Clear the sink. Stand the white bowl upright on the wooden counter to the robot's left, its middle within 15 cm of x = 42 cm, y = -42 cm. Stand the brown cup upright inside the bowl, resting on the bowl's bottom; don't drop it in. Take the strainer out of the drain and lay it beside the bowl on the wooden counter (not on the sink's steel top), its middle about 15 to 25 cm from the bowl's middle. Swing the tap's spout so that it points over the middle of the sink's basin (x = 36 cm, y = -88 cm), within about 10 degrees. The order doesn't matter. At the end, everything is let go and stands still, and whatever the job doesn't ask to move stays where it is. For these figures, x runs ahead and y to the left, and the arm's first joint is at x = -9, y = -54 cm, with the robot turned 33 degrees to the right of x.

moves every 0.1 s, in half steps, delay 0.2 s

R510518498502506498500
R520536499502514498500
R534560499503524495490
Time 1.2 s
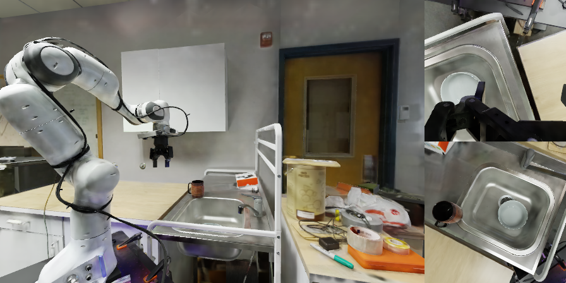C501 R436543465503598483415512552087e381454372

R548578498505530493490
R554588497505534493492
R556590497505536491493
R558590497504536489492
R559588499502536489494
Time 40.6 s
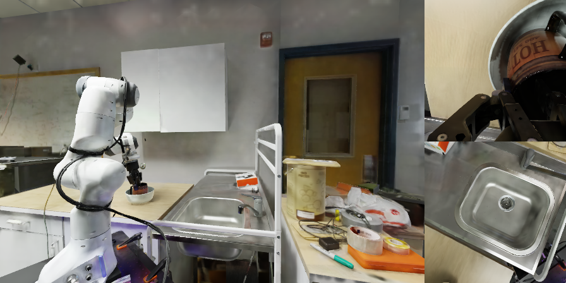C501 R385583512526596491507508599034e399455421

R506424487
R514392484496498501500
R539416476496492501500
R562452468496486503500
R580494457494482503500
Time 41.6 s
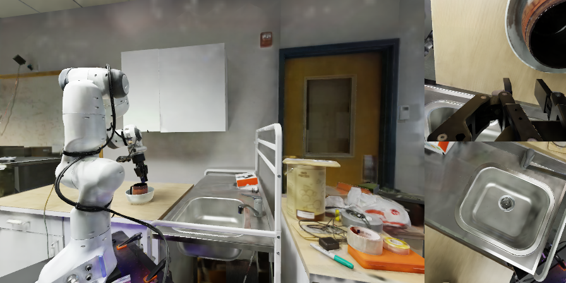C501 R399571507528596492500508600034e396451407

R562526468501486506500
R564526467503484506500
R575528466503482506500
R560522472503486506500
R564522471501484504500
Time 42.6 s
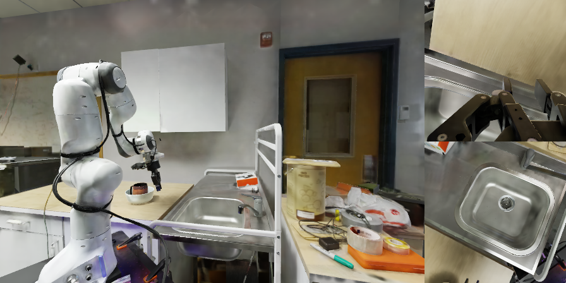C501 R424580497524597498484506599034e397450401

R584530470502478502500
R567524477502482500500
R569528477500482500500
R569532479500480502500
R582538479500476502500
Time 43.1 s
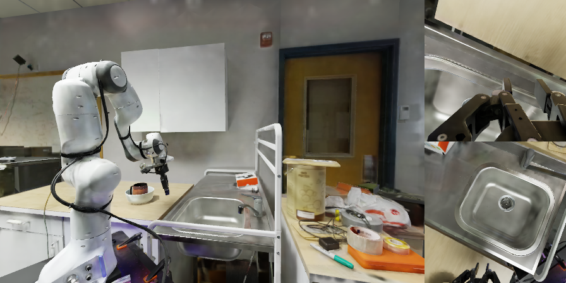C501 R438584493523597501476505597034e400450401

R566536483500480502500
R570540485499480504500
R571544487499478504500
R583546487499476504500
R567542491499480504500
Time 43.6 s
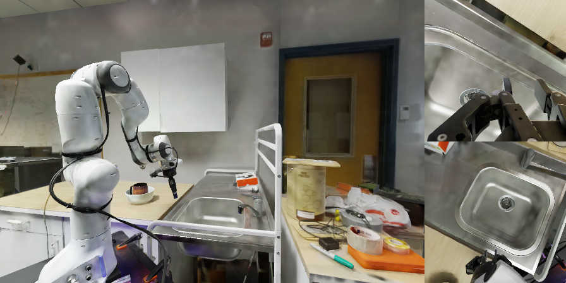C501 R450588489522598504467504594034e403450402

R572544492499478504500
R576544496499476504500
R589546498499474504500
R573542500499480504500
R576546504499480504500
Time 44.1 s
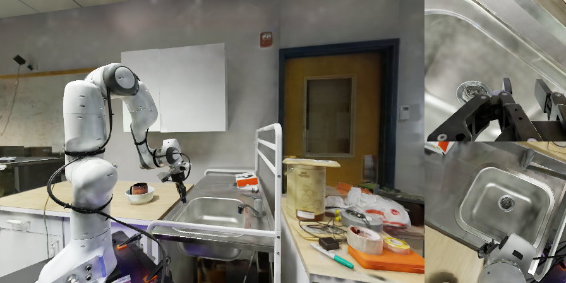C501 R463593485519598506456503590034e410451406

R578548506499478506500
R588552506501474506500
R572544507501480506500
R576550506499480506500
R578556506499480506500
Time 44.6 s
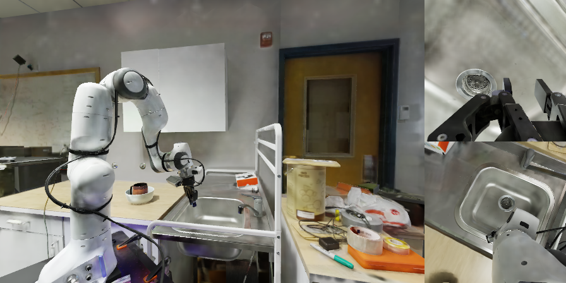C501 R476597483517598508445503583034e418454411

R586560508499478506500
R568554509501482506500
R569562511501484506500
R567570514501484506500
R575578514501484506500
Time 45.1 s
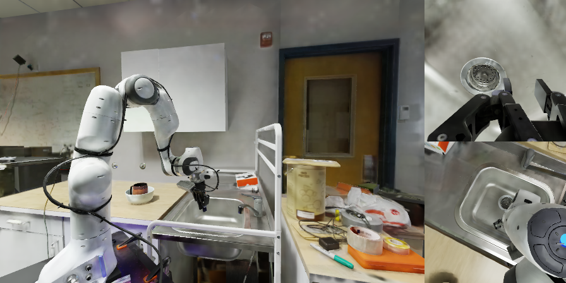C501 R489603481514599509436502577034e428458415

R561568514501488506500
R559576515503490504500
R557584517503490504500
R561592516503490504500
R551578514501492504500
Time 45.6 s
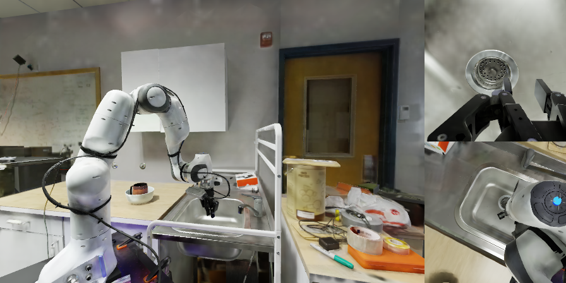C501 R500612481512599509431501573034e439465419

R549580512500494502500
R543576513
R540572512
R538568508
R534560507
